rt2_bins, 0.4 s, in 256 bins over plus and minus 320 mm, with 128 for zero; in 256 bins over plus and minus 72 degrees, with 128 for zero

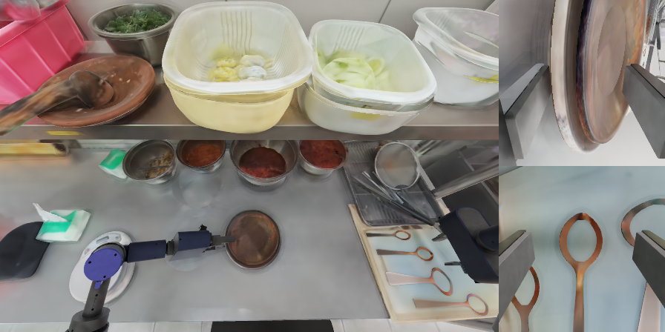R 370 -468 84, 0 -31 -95, -100 1 0, 58. L 409 181 40, 18 -86 -47, 10 -46 88, 43. Camera 299 115 665, 54 -1 -84, -1 -100 1

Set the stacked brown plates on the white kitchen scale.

0 128 128 128 128 128 128 90 129 124 127 128 127 127 255
